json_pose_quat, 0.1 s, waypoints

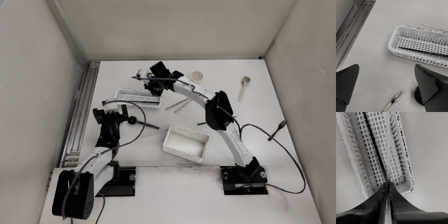R 423 128 98, 30 56 -77, 93 -37 9, 5. L 301 320 135, 96 22 -17, 21 -97 -8, 92. Camera -173 53 951, 49 -1 -87, -2 -100 0
{"right": {"position": [0.423, 0.128, 0.098], "rotation": [0.154, -0.770, -0.540, -0.302], "gripper": 0.005}, "left": {"position": [0.301, 0.320, 0.135], "rotation": [0.099, -0.764, -0.056, -0.635], "gripper": 0.092}}

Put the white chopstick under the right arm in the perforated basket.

{"right": {"position": [0.434, 0.170, 0.038], "rotation": [0.197, -0.695, -0.609, -0.327], "gripper": 0.000}}
